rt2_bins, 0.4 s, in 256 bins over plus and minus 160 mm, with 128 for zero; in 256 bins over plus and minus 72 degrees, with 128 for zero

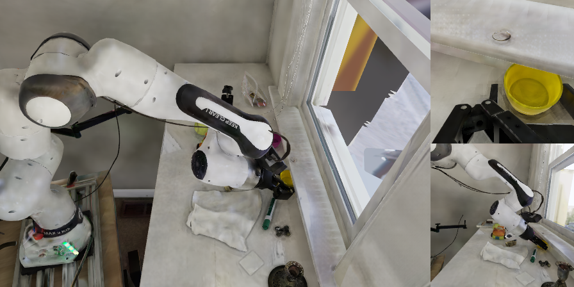R 689 -147 17, 82 3 -57, 4 -100 -1, 72. Camera 300 -603 742, 22 67 -71, 95 -32 0

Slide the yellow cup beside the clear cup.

0 128 128 128 128 128 128 46
